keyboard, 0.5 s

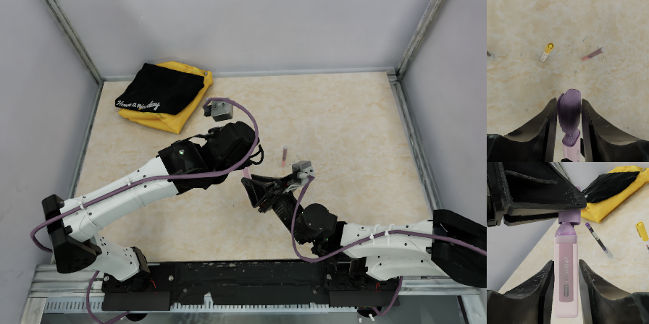R -13 725 354, -57 -14 81, 64 54 55, 23. L -37 689 416, 19 58 79, 96 -29 -1, 21. Camera 962, -4 87 49, 100 4 0

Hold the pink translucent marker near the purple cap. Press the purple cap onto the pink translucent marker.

R> d1 r7 w2 e1 j2 x23 L> d3 f11 s12 k1 e1 j1 x21
